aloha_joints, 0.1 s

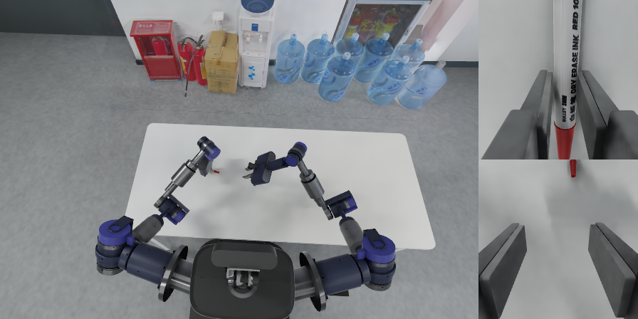R joints 142 -80 -111 -90 53 99 -21, 460 0 183, 13 60 -79, 97 -23 -1, 39. L joints 42 93 -65 -71 -19 114 -119, 540 213 32, 1 0 -100, 97 -25 1, 14. Camera -95 7 1405, 46 3 -89, 5 -100 0
[0.737, 1.627, -1.143, -1.240, -0.331, 1.990, -2.069, 0.16, 2.486, -1.392, -1.944, -1.568, 0.925, 1.720, -0.361, 0.43]

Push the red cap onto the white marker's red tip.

[0.742, 1.625, -1.142, -1.238, -0.330, 1.982, -2.065, 0.00, 2.483, -1.392, -1.945, -1.565, 0.925, 1.718, -0.361, 0.43]
